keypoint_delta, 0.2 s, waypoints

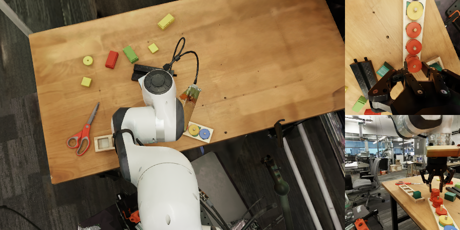R -38 1052 275, 0 100 2, -33 2 -94, 35. Camera 1118, 0 97 26, 100 0 0

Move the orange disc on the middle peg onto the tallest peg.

R501502497488501464512499531
